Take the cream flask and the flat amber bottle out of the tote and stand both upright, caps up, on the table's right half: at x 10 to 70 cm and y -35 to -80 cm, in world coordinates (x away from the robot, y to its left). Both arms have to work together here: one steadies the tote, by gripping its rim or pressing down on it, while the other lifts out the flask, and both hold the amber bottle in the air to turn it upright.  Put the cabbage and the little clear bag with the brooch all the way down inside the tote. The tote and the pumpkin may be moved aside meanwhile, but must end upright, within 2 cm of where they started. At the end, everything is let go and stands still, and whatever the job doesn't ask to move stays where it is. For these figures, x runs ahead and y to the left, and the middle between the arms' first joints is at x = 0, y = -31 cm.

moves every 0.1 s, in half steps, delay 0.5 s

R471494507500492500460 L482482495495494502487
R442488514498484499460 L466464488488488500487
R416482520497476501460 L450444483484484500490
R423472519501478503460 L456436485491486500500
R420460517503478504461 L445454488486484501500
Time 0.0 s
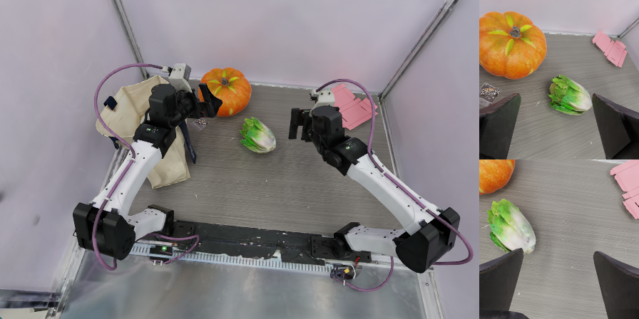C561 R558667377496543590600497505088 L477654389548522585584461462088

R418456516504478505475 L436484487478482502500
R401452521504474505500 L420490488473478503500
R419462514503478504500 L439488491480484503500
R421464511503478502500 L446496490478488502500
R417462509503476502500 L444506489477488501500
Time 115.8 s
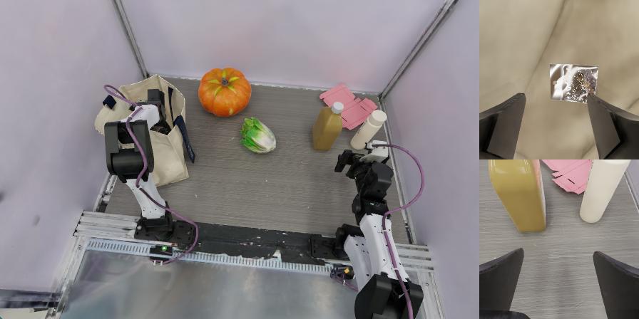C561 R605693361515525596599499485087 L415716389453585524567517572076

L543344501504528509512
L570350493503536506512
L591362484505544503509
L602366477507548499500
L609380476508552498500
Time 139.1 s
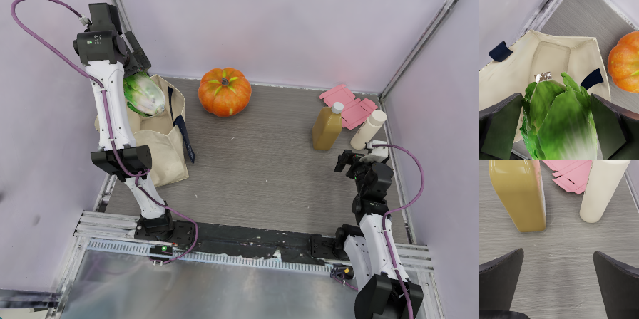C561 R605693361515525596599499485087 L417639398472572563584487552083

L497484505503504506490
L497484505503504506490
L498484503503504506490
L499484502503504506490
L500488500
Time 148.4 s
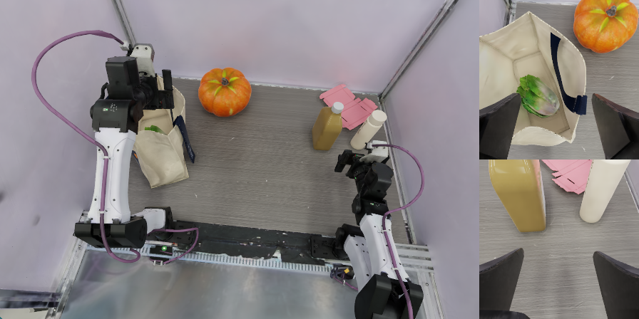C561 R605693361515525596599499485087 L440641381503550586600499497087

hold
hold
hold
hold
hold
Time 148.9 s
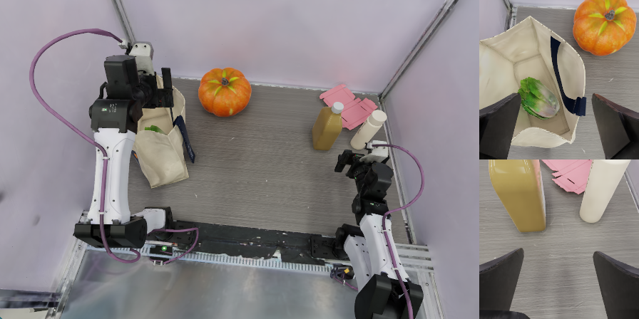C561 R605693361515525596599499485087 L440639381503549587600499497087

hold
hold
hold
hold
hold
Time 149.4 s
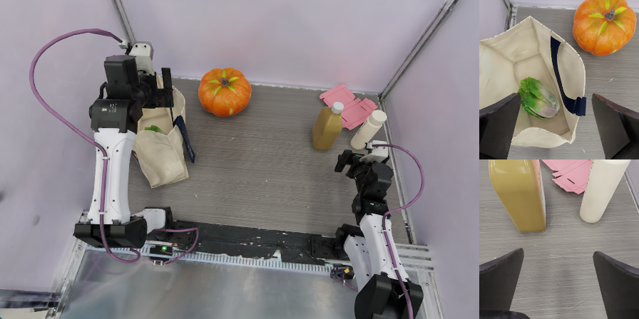C561 R605693361515525596599499485087 L440639381503549587600499497087

hold
hold
hold
hold
hold
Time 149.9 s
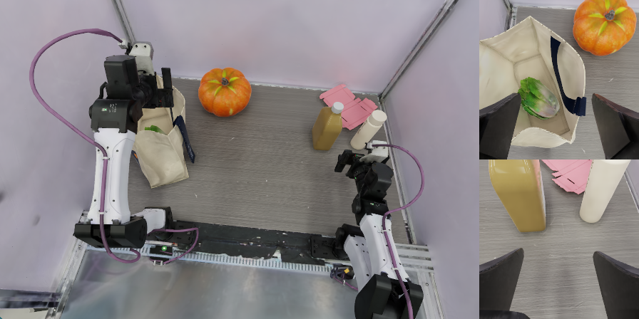C561 R605693361515525596599499485087 L440639381503549587600499497087

done
